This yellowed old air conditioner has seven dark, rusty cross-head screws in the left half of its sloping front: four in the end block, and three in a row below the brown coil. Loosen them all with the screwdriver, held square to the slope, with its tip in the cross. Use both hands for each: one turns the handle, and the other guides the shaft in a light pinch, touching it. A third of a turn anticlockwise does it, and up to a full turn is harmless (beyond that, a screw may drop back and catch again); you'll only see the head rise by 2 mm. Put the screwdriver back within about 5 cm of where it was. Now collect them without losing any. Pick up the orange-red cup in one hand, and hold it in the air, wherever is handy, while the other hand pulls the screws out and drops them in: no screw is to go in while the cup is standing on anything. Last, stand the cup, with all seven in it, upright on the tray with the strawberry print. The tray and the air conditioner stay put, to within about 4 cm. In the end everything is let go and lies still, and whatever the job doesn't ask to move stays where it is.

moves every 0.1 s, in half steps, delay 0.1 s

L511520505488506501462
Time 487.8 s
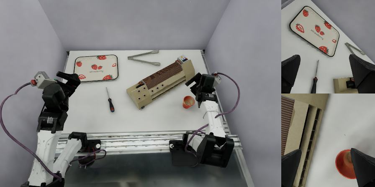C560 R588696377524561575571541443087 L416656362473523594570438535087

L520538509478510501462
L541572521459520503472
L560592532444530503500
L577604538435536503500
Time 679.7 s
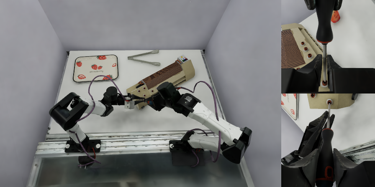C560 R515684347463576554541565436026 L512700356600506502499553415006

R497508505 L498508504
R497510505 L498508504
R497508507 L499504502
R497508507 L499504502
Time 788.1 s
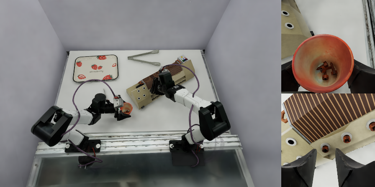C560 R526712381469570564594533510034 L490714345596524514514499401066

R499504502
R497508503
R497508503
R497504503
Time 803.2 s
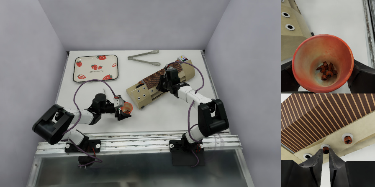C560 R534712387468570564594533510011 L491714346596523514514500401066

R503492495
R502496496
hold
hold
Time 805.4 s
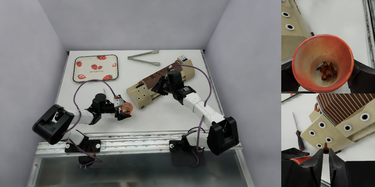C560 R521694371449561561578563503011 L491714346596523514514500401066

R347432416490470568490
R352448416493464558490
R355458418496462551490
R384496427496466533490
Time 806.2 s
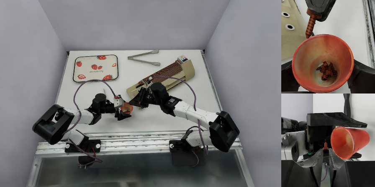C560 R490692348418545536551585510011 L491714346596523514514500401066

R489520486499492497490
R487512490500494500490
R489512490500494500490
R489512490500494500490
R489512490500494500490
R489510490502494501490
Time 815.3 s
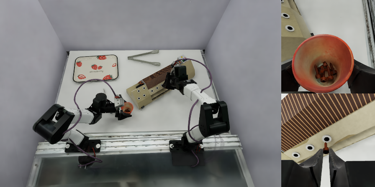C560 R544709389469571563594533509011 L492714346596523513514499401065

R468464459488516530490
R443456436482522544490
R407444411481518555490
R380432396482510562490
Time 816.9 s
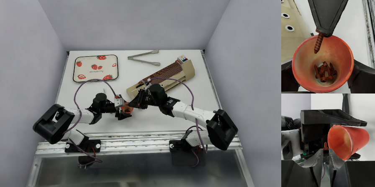C560 R489695347417545534551585511011 L492714346596523513514499401065

R501504494
hold
hold
hold
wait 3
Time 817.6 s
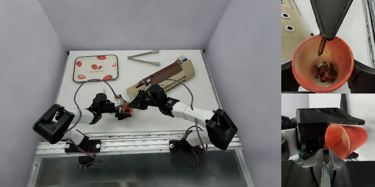C560 R489696346418546533552585511011 L492714346596523513514499401065

hold
hold
hold
hold
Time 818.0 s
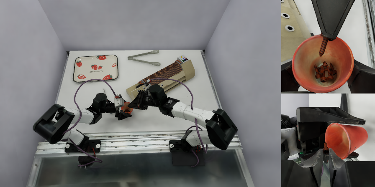C560 R489696346417546533551585512011 L492714346596523513514499401065

R500500500498500499514
R500500500498500499514
R500498500500500500512
hold
R499496502
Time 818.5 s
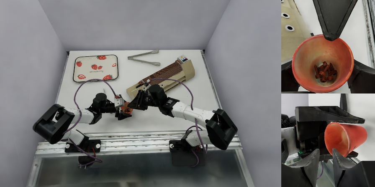C560 R489697346417546532552585511024 L492714346596523513514499401065

R499496502
R499496502
hold
R499496502
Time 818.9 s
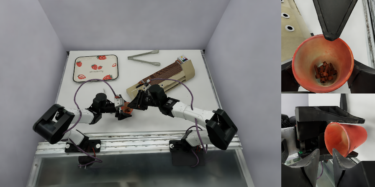C560 R489697346417546532552585511024 L492714346596523513514499401065

R499496502
hold
hold
R499496502
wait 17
R512506497498500490500
R525516494496498480500
R548518511506498468500
R569518532516498461500
R594516568527504455500 L497498505502496501490
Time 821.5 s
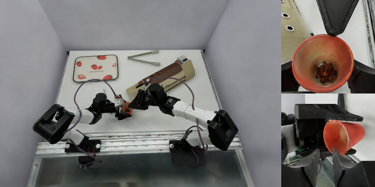C560 R491696346420551531557581514024 L492714346596523513514499401065

R614516597534510454500 L498496510502494501490
R632524601532512451500 L481494537506480501490
R642530594526512448500 L466490564510466498490
R651532579518512447500 L438486597512448499490
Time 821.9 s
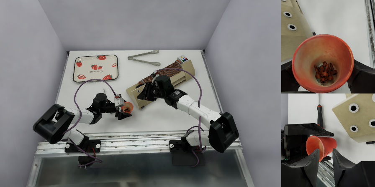C560 R503695359430556543569569522024 L491715347596524515516500401065

R656532568513510444500 L413484621512434499490
R661532552508508444500 L397488628509428500490
R666534541502508444500 L390488628507428499490
R652528533497512454500 L391486626504430500490
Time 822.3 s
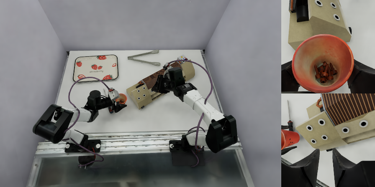C560 R528694374450564558586546522024 L479714365586524546546504411065

R637520528496516465500 L392486629503432499490
R597510525495518482500 L394480634505432498490
R564502523495520496500 L393476636505434498490
R533506515496514500500 L390476632506434496490
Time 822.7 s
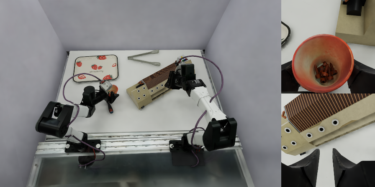C560 R546694380464568564593533516024 L465714381569525568570504428065

R517512506493508501500 L389472630506434496490
R511518501493506501500 L386474628506436496490
R509518500493506501500 L385476625506436496490
R509518500493506501500 L381482624506436496490
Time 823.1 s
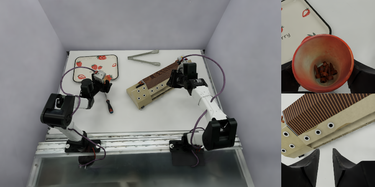C560 R549692382467568566593533514024 L449713403542526587590504456065

R509518500491506500500 L381490619504436495490
R509518500493506501500 L383494615505436494490
R507516499493504501500 L382494613508438493490
R503508497 L404490603514452493490
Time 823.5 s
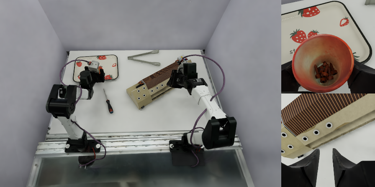C560 R549694382467569565594533512024 L433713422515524596599504483065

R502506496 L424486593522466495490
R500506496 L455500565523482497490
R500504496 L477508545522494499490
R500504496 L488522521513498500490
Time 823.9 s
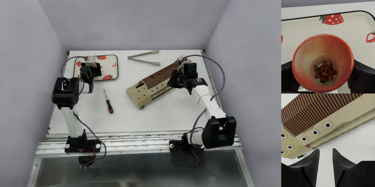C560 R550694382468569565594534510024 L424717434501521598600503498065

R499504497 L490530511509498500490
L490518508507498499490
L490512507507498499490
L490514502503498499490
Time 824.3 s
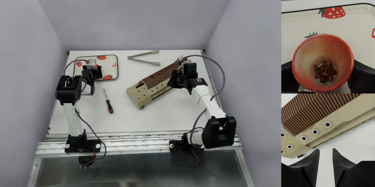C560 R550694382468570564594534510024 L424725435501520598600503499065

L491520500498498499490
L489520499
L490520498
L490520498494498499490
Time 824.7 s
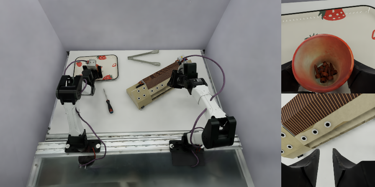C560 R550694382468570564594534510024 L424725436501518598600503499065

L491520496494498499490
L491520496494498499490
L491520496494498499490
L491520496494498499490
L491520496494498499490
L494520495494500499490
L494518495494500499490
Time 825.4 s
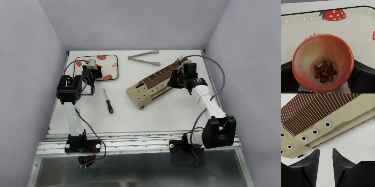C560 R550694382468570564594534510024 L424725436501518598600502499065

L496518494493500501490
L496518494493498501490
L496518494493498501490
L496518494493498501490
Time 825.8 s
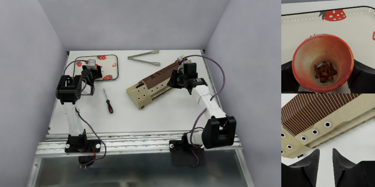C560 R550694382468570564594534510024 L424725436501518598600502498065

L498518495493500501490
L498518495493500501490
L498516495493498501490
L498516495
L498516495
L499516493493500501523
L497516492491500500523
L499510493493500501521
L503470503506500501500
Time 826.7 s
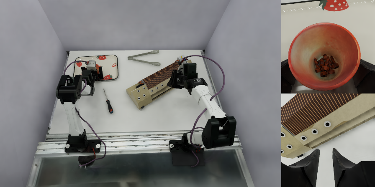C560 R550694382468570564594534510024 L423730435501525597600501499086

L505466503508500502500
L505470503506500501500
L506488483493500501500
L504504462479500502500
L505514427462500502500
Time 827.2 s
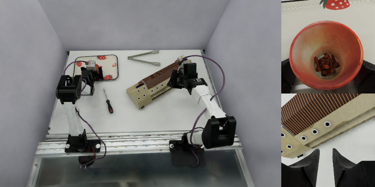C560 R550695382468570564594534510024 L423730434500526597600501500087

L507522395450502503500
L508510383448502502500
L509494381450504503500
L509448418472504503500
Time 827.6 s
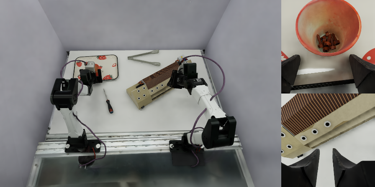C560 R550695382468570564594534510024 L422730424499542591600501501087

L510406454492506503500
L512376499519506502500
L511346534540506503500
L511358547545506503500
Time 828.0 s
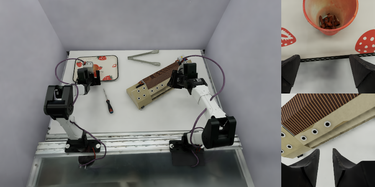C560 R550695382468570564594534510024 L421725413498556583600501502087

L513374548543506502500
L513388543539506502500
L512394541537506502500
L512394541537506502500
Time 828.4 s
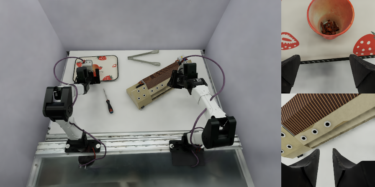C560 R550695382468570564594534510024 L421722414498554584600501501087

L512394541537506502500
L513400539537506502500
L512420532530504501500
L508452521522504501500
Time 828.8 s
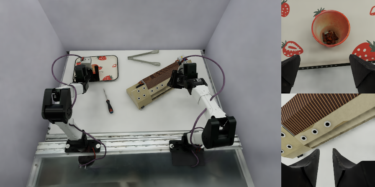C560 R550695382468570564594534510024 L421713417498546589600502501087

L508480512511504501500
L506496505
L507502503
L506506501
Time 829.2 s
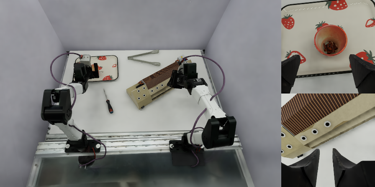C560 R550695382468570564594534510024 L421708419498539592600503501087

L505508498
L503510497
L501510498
L499510497
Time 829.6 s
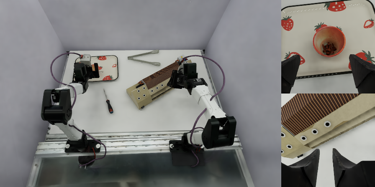C560 R550695382468570564594534510024 L422707419499538592600502500087

L499510497
L499510497
L499510497
L499510497
L499510497
L499508497
L499508497
L499508497
L499508497
L499508497
L499506497
L499506497
L499504497
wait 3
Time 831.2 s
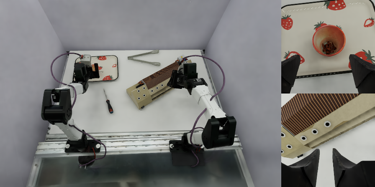C560 R550695382468570564594534510024 L422708419500539592600502499087

hold
hold
hold
hold
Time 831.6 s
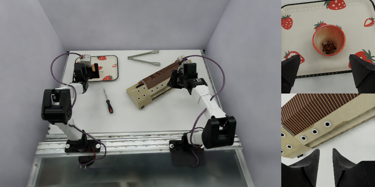C560 R550695382468570564594534510024 L422708419500539592600502499087

done
